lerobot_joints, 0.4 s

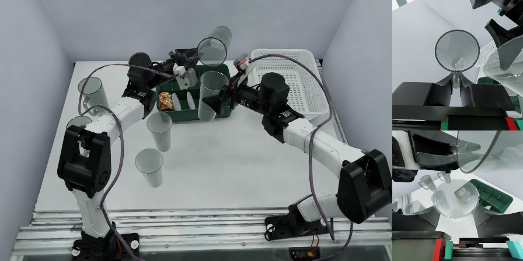R joints 22 77 52 20 -28 6, 366 -69 276, 65 76 -7, 75 -65 -14, 79. L joints -27 108 83 41 46 46, 456 -36 355, 28 -94 20, -46 -31 -83, 13. Camera -181 50 928, 53 -7 -84, -12 -99 1
{"right_j1.pos": 22.0, "right_j2.pos": 76.6, "right_j3.pos": 52.2, "right_j4.pos": 20.5, "right_j5.pos": -27.6, "right_j6.pos": 6.0, "right_grip.pos": 91, "left_j1.pos": -26.6, "left_j2.pos": 108.4, "left_j3.pos": 83.2, "left_j4.pos": 41.4, "left_j5.pos": 45.9, "left_j6.pos": 46.3, "left_grip.pos": 15}

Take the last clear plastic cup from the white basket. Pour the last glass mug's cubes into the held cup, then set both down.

{"right_j1.pos": 22.0, "right_j2.pos": 76.6, "right_j3.pos": 52.2, "right_j4.pos": 20.5, "right_j5.pos": -27.6, "right_j6.pos": 6.0, "right_grip.pos": 88, "left_j1.pos": -26.5, "left_j2.pos": 108.1, "left_j3.pos": 83.1, "left_j4.pos": 41.6, "left_j5.pos": 46.3, "left_j6.pos": 46.0, "left_grip.pos": 1}
